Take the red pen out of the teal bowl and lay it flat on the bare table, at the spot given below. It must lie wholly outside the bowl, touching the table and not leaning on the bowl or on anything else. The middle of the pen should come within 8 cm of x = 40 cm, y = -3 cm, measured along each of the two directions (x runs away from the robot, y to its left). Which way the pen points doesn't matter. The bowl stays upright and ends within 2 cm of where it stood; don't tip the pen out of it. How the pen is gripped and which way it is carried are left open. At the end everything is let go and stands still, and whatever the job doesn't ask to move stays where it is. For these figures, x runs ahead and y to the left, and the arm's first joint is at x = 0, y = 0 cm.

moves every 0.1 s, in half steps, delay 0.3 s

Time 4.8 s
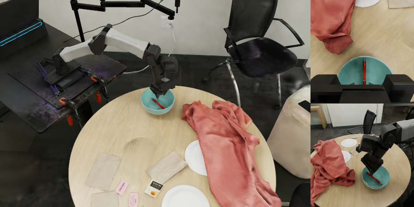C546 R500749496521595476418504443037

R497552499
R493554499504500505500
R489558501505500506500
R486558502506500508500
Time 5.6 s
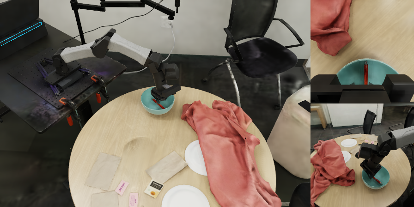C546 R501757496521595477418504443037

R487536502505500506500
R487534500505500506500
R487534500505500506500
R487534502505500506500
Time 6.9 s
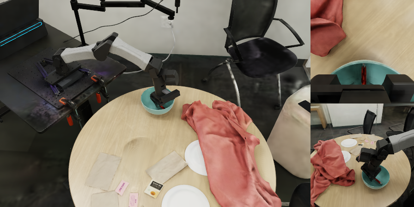C546 R499764496518596479418503443037

R501494502
R503494501
R503494501
R503492501
R503492501
R503492501500500500463
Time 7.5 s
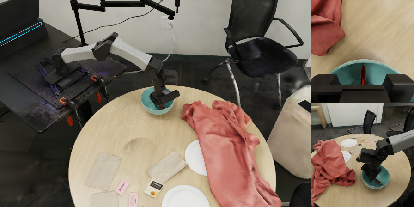C546 R498765496517596479418502443037

R502492499500500500463
R502492499500500500476
R502492499500500500492
R502494499500500500492
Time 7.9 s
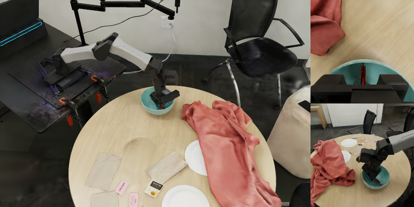C546 R498765496517596479418502443009

R502496499500500500492
hold
R498502501
R496504502
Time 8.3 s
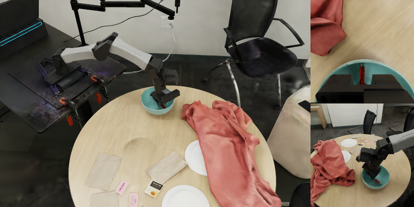C546 R499763496518596479418503443009

R498506501
R498506501
R498506501
R498506501
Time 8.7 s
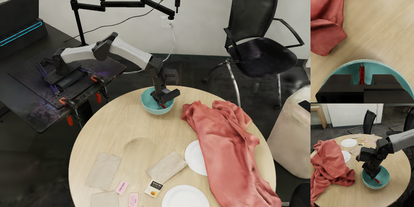C546 R499763496518596479418503443009

R498506501
R498506501
R498506501
R498506501
R498506501
R498506501
R496482502
R496460502
R490424502
R489388501
R478354491
R467328482498500490492
R475354481497500488492
R455394470498500492492
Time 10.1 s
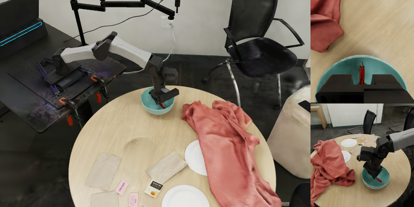C546 R495758497513597480418499443009

R439438465
R419466465503498505492
R422472457
R435466451497496495492
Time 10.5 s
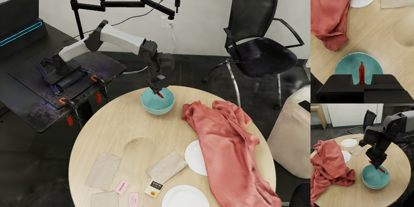C546 R490739494517596479417503444009

R441462450497496493492
R446470448498496490492
R446482448498496490492
R439494451498494492492
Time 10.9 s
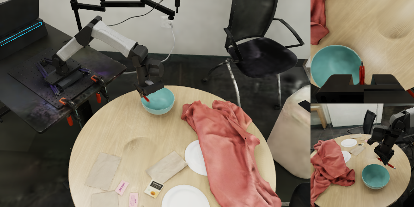C546 R474740488509598483417498445009

R442502452497494493492
R445506453497494493492
R451506452496494491492
R453512452496494491492
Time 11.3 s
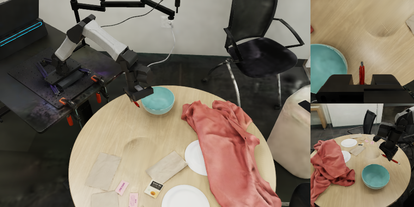C546 R462743482507599485416498445009

R454518451494494492492
R457522452494494492492
R464532457494494492492
R475536461493494490492
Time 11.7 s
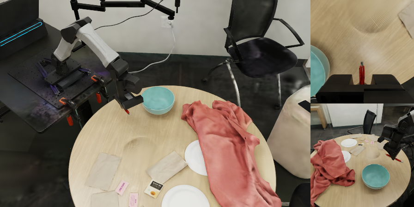C546 R451749476506599488416498445009

R484538466493494490492
R491536471494494492492
R498538477495496494492
R499540485496496495492
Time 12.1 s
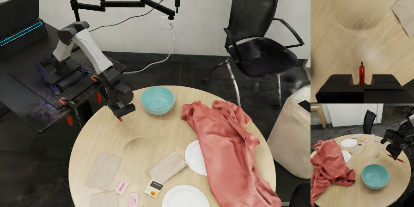C546 R443756472506599488417498445009

R498540492
R497534495
R499528494
R498526492
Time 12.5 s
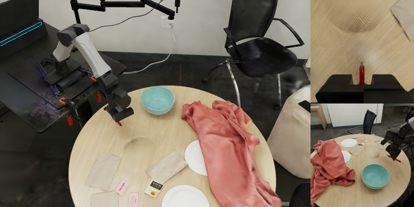C546 R443761470508599486417499444009

R497520495
R496520495
R495522498
R495520498
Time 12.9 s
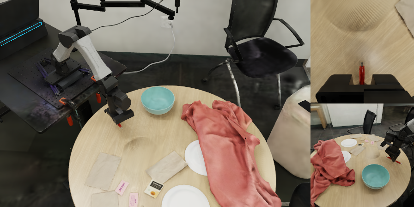C546 R443764469509599486418499443009

R495518498
R495512498
R496510497
R496508497
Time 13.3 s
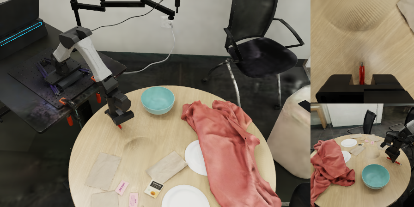C546 R443765469509599486418499443009

R495508498
R495506498
R496506500
R497504499
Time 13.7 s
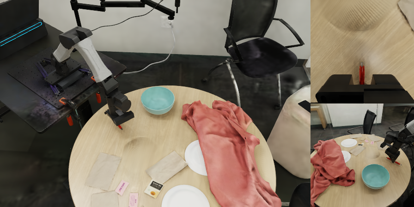C546 R443766469510598485418500443009

hold
hold
R500500500500500500540
R500500500500500500540
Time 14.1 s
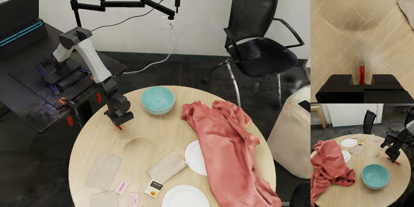C546 R442766469509599486418500443009

R501498502500502500540
R516498510502500495540
R527476520503498492524
R532454525505498491516
R527412529505498491500
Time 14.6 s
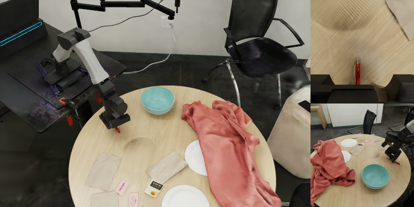C546 R437766465505599484417495445059

R515370522502500495500
R511344510497502493500
R513340505495502494500
R512384506497502495500
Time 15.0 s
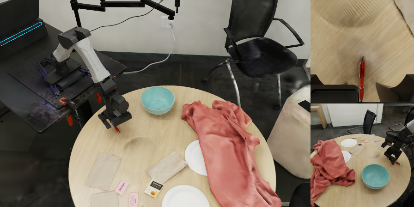C546 R439762470506599488418498443075

R504432514
R498464519
R498474519
R503472512
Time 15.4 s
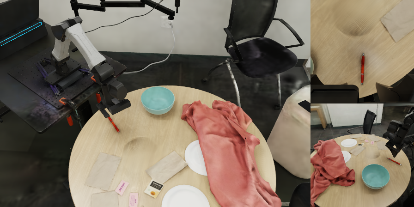C546 R441745468510598485418500443075

R507472510
R508474507
R511474499496500495500
R511476495495500494500
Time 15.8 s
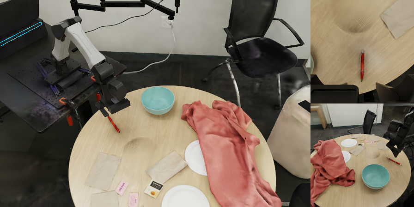C546 R439745470507599488418499443075

R507486492496500495500
R505496496
R501504497
R499506498
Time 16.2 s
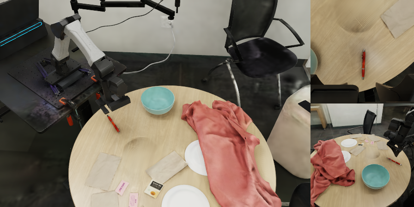C546 R441741470509599486418500443075

R499506498
R499506498
R499506498
R499506498
R499506498
R499506498
R499506498
R499506498
R500506500
R498506501
R498506501
R498506501
R496506502
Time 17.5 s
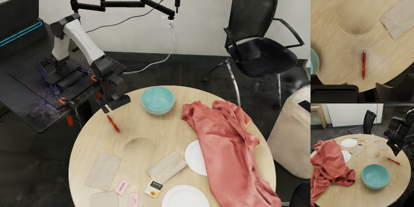C546 R441741470510598486418500443075

R496504502
R496504502
hold
hold
